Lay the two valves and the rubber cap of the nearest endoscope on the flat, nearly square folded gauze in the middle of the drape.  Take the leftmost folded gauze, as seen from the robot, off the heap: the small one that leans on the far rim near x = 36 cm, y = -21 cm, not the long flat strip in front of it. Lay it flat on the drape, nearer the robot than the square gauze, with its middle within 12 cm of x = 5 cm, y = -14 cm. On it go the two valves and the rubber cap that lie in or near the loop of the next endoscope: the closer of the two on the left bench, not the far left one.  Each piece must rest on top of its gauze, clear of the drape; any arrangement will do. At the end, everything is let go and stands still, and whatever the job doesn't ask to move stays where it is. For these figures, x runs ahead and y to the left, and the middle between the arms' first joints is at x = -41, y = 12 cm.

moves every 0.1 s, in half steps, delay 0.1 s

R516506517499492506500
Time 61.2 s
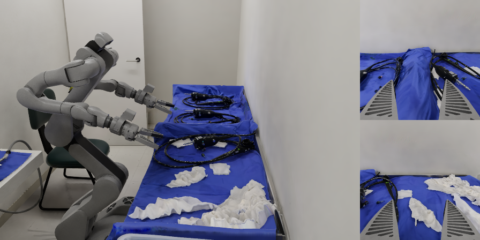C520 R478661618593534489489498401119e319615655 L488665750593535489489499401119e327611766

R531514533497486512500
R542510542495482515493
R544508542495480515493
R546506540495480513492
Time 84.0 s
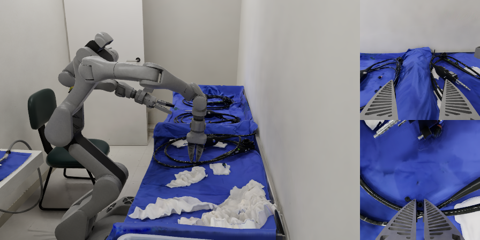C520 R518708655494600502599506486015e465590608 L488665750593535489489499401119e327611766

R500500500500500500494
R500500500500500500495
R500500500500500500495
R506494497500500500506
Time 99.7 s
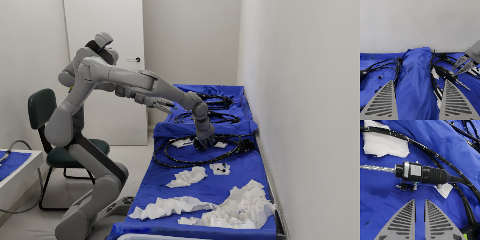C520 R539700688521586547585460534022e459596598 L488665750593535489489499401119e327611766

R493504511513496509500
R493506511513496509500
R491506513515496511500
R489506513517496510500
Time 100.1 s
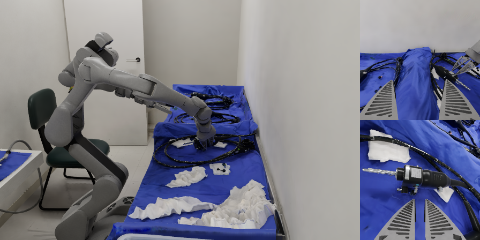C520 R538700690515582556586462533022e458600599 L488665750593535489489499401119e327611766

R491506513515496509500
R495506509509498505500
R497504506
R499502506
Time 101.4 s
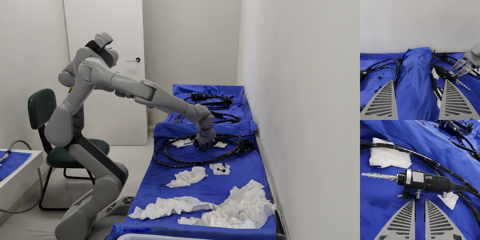C520 R536703694509578562587464532022e458607603 L488665750593535489489499401119e327611766

R505504506
R504504504
R502502502
hold
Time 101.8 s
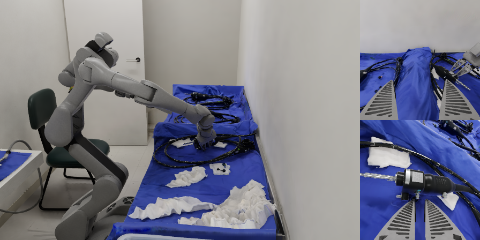C520 R537703694509578562588464532022e459607604 L488665750593535489489499401119e327611766

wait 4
R498500504
R499502508
R501504506
R500504504
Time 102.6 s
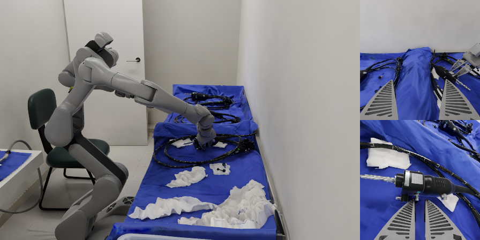C520 R536703695509578563587464532022e459608604 L488665750593535489489499401119e327611766

R502504500
R502504498
R502504500
R502504498
R502504496
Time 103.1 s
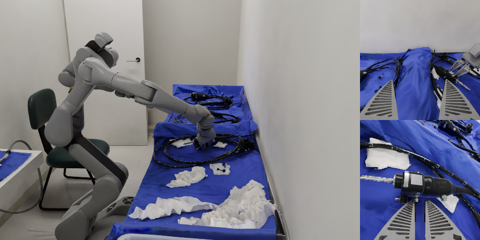C520 R537703696509577563587464532022e459608604 L488665750593535489489499401119e327611766

R504504496
R506504495
R505506493
R503506494
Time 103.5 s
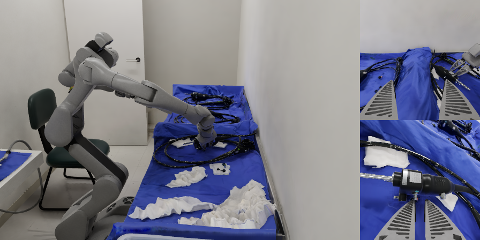C520 R538704695510577562588463532022e459609605 L488665750593535489489499401119e327611766

R503506494
R505506493
R505506493
R506508495
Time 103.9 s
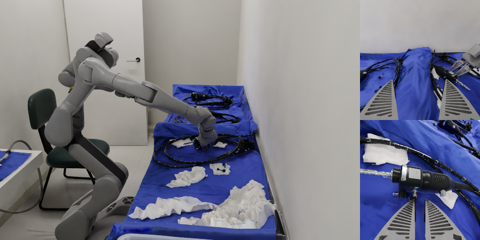C520 R539705694510578562588463532022e459610607 L488665750593535489489499401119e327611766

R506508497
R504506500
hold
R498502498
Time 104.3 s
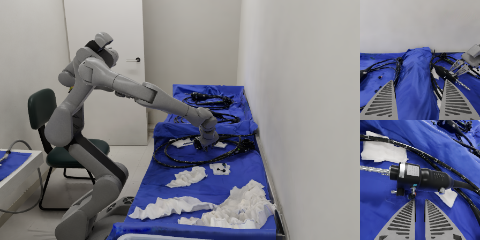C520 R540706694510577562587463532022e459611608 L488665750593535489489499401119e327611766

hold
R500500500
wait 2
R500498498
R500496496
R500498496
hold
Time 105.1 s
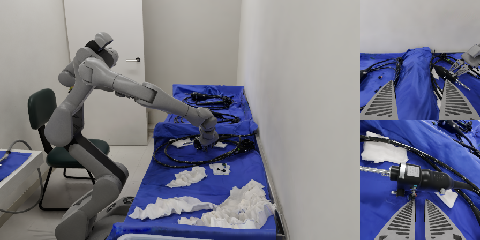C520 R540706694509577562587464532022e459611609 L488665750593535489489499401119e327611766

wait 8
R508490497
R517482492
R517482486486494499500
R509488485472486499500
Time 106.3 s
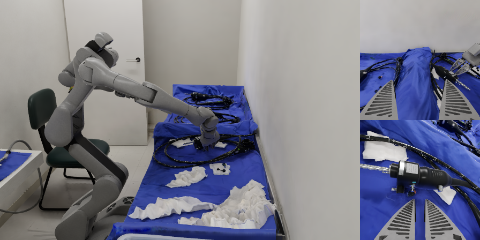C520 R541704692509579561588465533022e460610610 L488665750593535489489499401119e327611766

R504490483464484498508
R506490483464484498508
R503490494478490498505
R500498498478490498505
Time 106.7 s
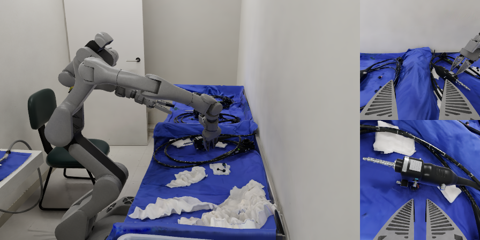C520 R542703689504590543583473548028e465604617 L488665750593535489489499401119e327611766

R491508491470488501505
R494502503478490500500
R496502504482490500506
R494508497480490500506
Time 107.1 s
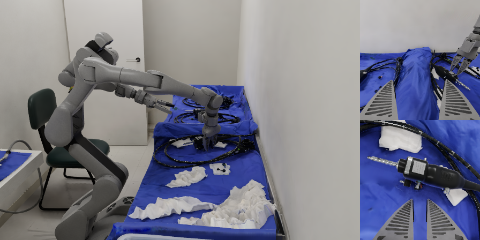C520 R540703688501596529580482557032e467601624 L488665750593535489489499401119e327611766

R492508503480490498500
R494506505484492498500
R498502502490496499500
hold
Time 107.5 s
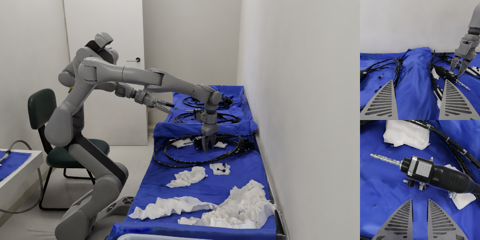C520 R539705688500598518577489563036e468601631 L488665750593535489489499401119e327611766

R502502496
R502504496
R502504496
hold
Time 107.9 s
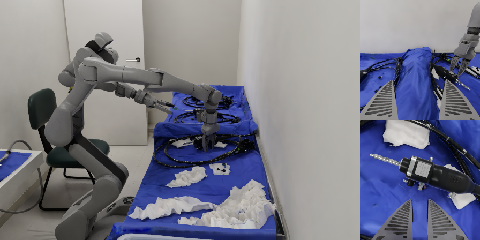C520 R539704688500599517577489563036e468601632 L488665750593535489489499401119e327611766

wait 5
R496502504
R497504508
R495504513
R497504514
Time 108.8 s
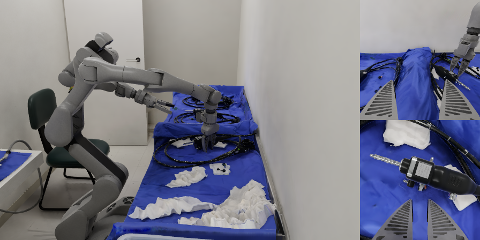C520 R538705688500599516576490564036e468601633 L488665750593535489489499401119e327611766

R497504514
R497504514
R499504512
R499504514
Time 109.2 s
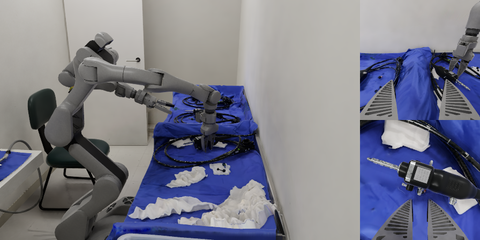C520 R538706690500599516576490564036e468602634 L488665750593535489489499401119e327611766

R499504514
R499504514
R501502510
R503500506e502490500
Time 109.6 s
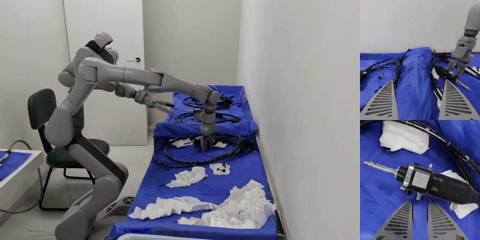C520 R537707692499599516576490564036e467602635 L488665750593535489489499401119e327611766

R504498504e502490498
R507492505
R501496508
R497498510
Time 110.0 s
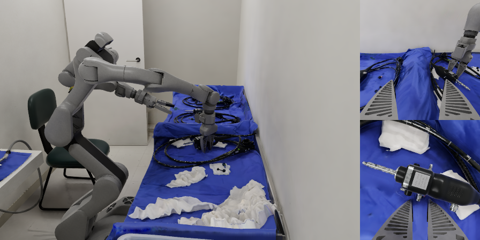C520 R536708692499599516576490564036e468601636 L488665750593535489489499401119e327611766

R497498508
R499498508
R499498508
R501498506
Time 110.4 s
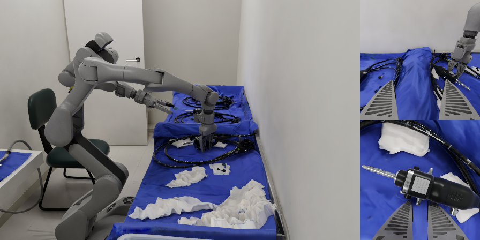C520 R536708694500599516576490564036e468601635 L488665750593535489489499401119e327611766

R501498506
R500498504
R500498504
R500498504
hold
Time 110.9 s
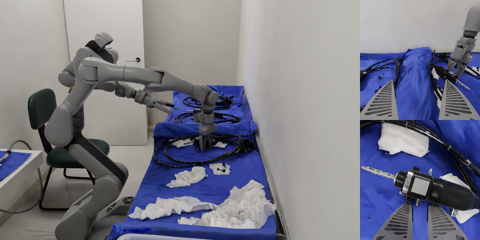C520 R535708694500599516576490564036e468601635 L488665750593535489489499401119e327611766

hold
hold
hold
hold
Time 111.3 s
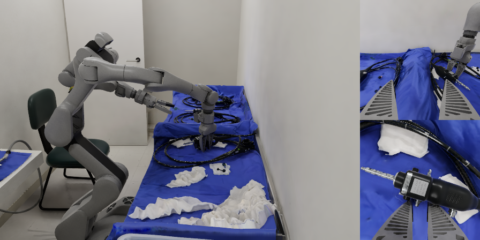C520 R536708695500599516576490564036e468600635 L488665750593535489489499401119e327611766

R500502500
hold
R498502502
hold
R498502502500500500495
R500502500500500500495
R498502500500500500495
hold
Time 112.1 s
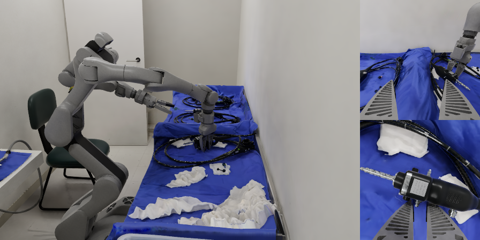C520 R536708695500599516577490564031e468600635 L488665750593535489489499401119e327611766

hold
hold
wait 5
R500500500500500500495
R500500500500500500495
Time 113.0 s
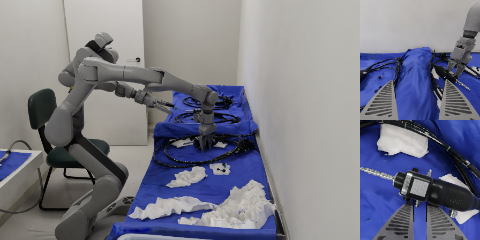C520 R535708695500599516577490563029e468600635 L488665750593535489489499401119e327611766

hold
hold
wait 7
R498500498
R498500498500500500495
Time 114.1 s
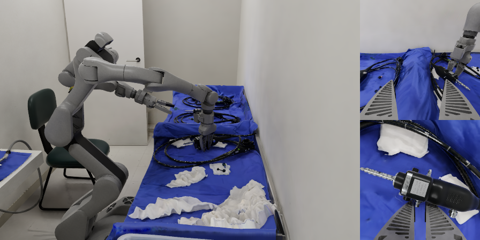C520 R535708695500599516577490563025e468600635 L488665750593535489489499401119e327611766

R498500496500500500495
R498500498500500500495
R500500498500500500495
R500500500500500500495
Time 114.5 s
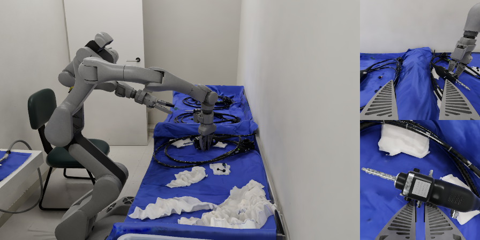C520 R535708694500599516577490564020e468600634 L488665750593535489489499401119e327611766

hold
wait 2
R500500500500500500508
hold
hold
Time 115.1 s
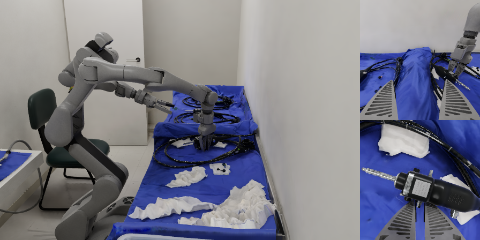C520 R535708694500599516577490564019e468600634 L488665750593535489489499401119e327611766

hold
R507498493
R513498485
R516498480
R514500480
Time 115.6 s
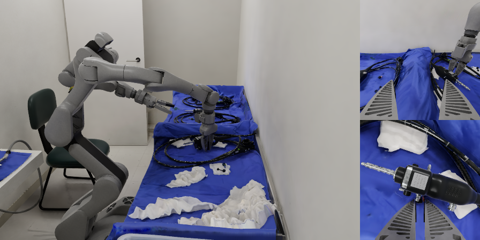C520 R537707692501599516577489563019e468600634 L488665750593535489489499401119e327611766

R507502487
R505502491
R507500491
R507500491
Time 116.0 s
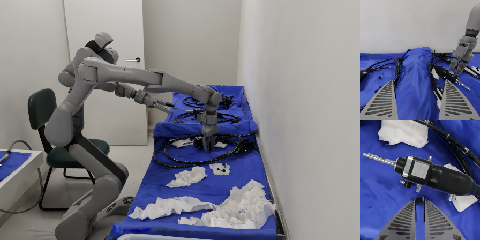C520 R540707689500599516577489563019e467603636 L488665750593535489489499401119e327611766

R502502496
R502502496
R501502494
R503502494
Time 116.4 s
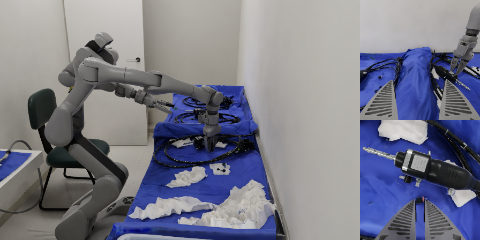C520 R542707687501599516577489563019e466605639 L488665750593535489489499401119e327611766

R503502494
R500502496
R496504500
R496504502
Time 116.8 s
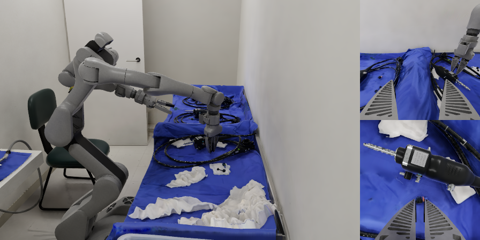C520 R543706685501599516577489563019e465608642 L488665750593535489489499401119e327611766

R496504502
R496502502
R496502502
hold
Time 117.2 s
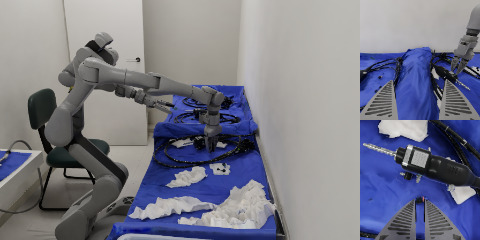C520 R543707686501599516577489563019e465608643 L488665750593535489489499401119e327611766

hold
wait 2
R504492504
R511486505
R510468495500506500500
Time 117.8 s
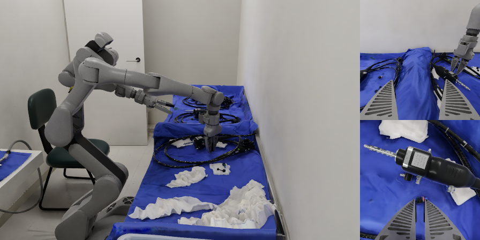C520 R542706686501599516577489563019e465608644 L488665750593535489489499401119e327611766

R508454483500512502500
R511442473502518500500
R511440465502520496500e531392364
R498452464502522498500e536370317
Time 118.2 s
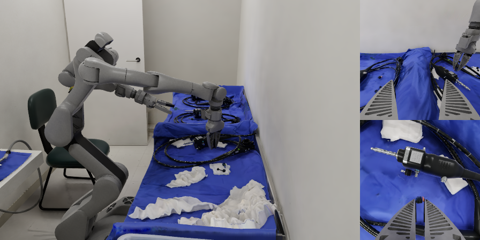C520 R545698682501599516582490557019e464607648 L488665750593535489489499401119e327611766

R498464458502524500500e550338256
R499484452502526500500e561330190
R505492447502526500500e563338146
R508492441502526498500e556344120
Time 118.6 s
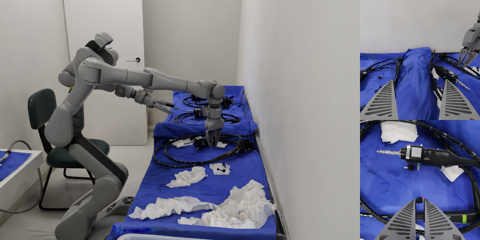C520 R544693674502599517590491544019e461605662 L488665750593535489489499401119e327611766

R510492435499526494500e549350105
R508494435499526492500e538356096
R506494437501526492500e529360087
R504494435501526490500e520364080
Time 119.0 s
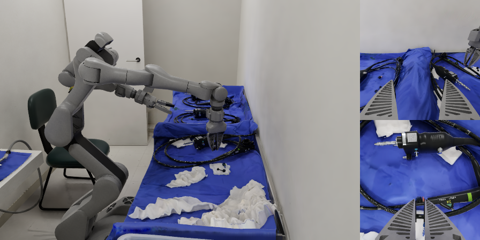C520 R545693663501599517595494529019e463600660 L488665750593535489489499401119e327611766

R504494435501528488500e509368073
R508492437501528486500e499382066
R512490435500532484500e486410057
R515494426500536484500e473452054
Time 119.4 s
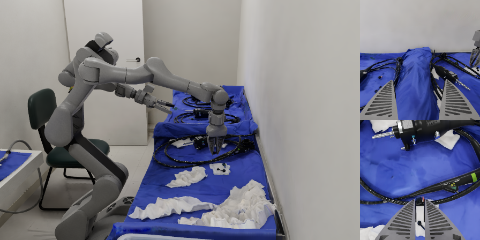C520 R545694654500599517598497517019e467589656 L488665750593535489489499401119e327611766

R518500420500540482500e460492060
R519518430500532480500e452540083
R520534440498524480500e445582114
R518544456498518480500e441616152
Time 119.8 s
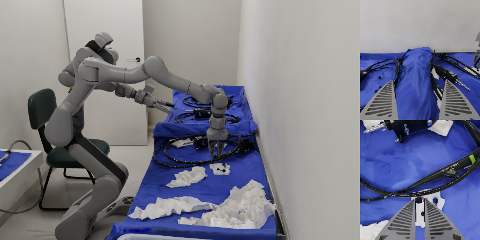C520 R545696646501599517600498505019e470575643 L488665750593535489489499401119e327611766

R515552468498514480500e437642193
R512546477498510482500e437654233
R510540479498510484500e437656273
R508526481498508484500e439646311
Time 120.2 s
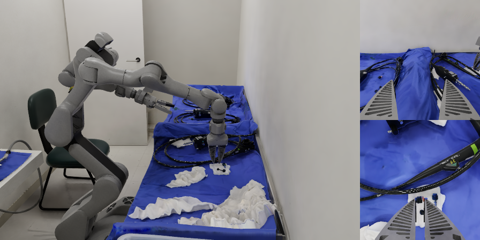C520 R547702644504599517600496502019e470575625 L488665750593535489489499401119e327611766

R506518481499508486500e443632349
R502510482499508488500e448610383
R498508484499508490500e455584412
R495506486499508490514e466552437
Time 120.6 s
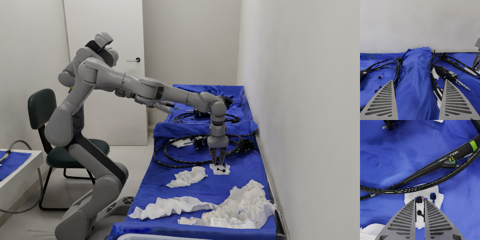C520 R548704643506598517600494501019e467586611 L488665750593535489489499401119e327611766

R497502488497506490510e468540445
R497500490497506490505e468538445
R497500490497506490500e468538445
R497500492499504490500e469538447
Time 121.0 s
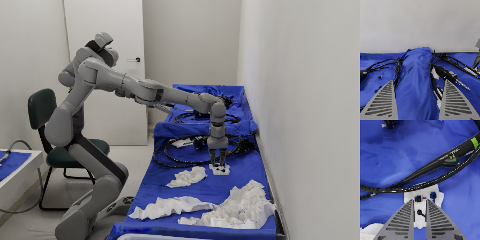C520 R548705642506598516600494500028e466587610 L488665750593535489489499401119e327611766

R494500499499504490500e473528452
R498494504499502490500e476520458
R503488508499502490500e478518462
R501472506499502490500e477508456
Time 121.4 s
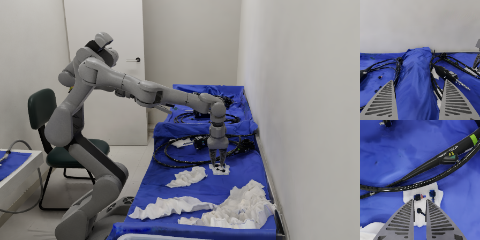C520 R548705641506599516600494499028e466589609 L488665750593535489489499401119e327611766

R498460504499500490500e475496448
R496440498499500488500e472482437
R492428497501502488500e467470427
R492442497501502486538e465476427
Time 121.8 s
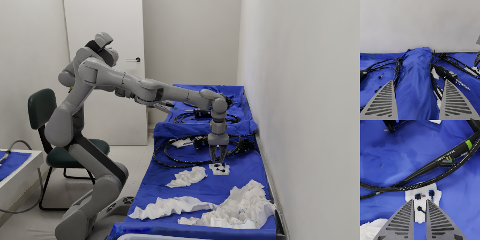C520 R548699641504599516600496499028e466587609 L488665750593535489489499401119e327611766

R494454497499502486538e465482429
R492460497499502486522e465486429
R492460497499502486500e465486429
R490462497499502486500e465486429
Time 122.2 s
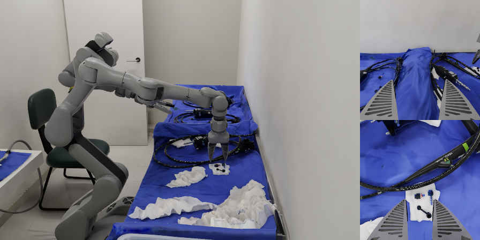C520 R548698642504599516600496499064e466586609 L488665750593535489489499401119e327611766

R490464497499502486500e465488429
R488466497499502486500e465488429
R488466497499502486500e465488429
R488466497499502486500e465488429
R488466497499504486500e465488429
R488466497499504486500e465488429
R488466497499504486500e465488429
R488466497499504486500e465488429
R488466497499504486500e465488429
R488466497499504486500e465488429
R488466497499504486500e465488429
R488466497499504486500e465488429
R488466497499504486500e465488429
R488466497499504486500e465488429
R488466497499504486500e465488429
R488466497499504486500e465488429
R488466497499504486500e465488429
R488466497499504486500e465488429
R488466497499504486500e465488429
R488466497499504486500e465488429
R488466497499504486500e465488429
R488466497499504486500e465488429
R488466497499504486500e465488429
R488466497499502486500e465488429
R488466497499504486500e465488429
R488466497499504486500e465488429
R488466497499502486500e465488429
R500500500500500500500e500500500
R500500498e500498502
R498500498e500494502
R496500496500502502500e502492504
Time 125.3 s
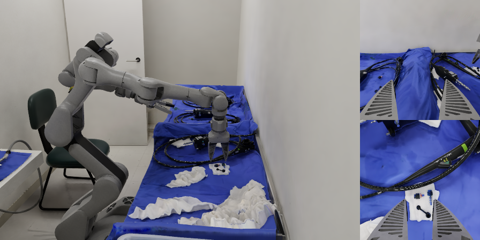C520 R548697642504599516600496500064e466585609 L488665750593535489489499401119e327611766

R495500494500504502500e503490506
R495500490500506502500e503486508
R497500488498506502500e505484510
R497498486498506502500e505482512
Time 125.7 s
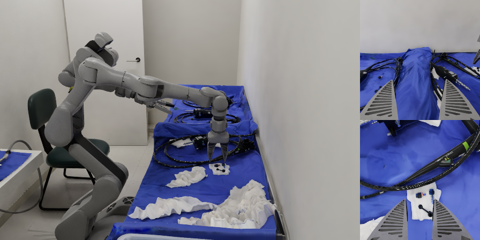C520 R547697641503599516600498498064e467583610 L488665750593535489489499401119e327611766

R497496486498508504500e505480514
R498496484498510504500e506480516
R498494484500510504500e506478518
R498494482500510502500e504474516
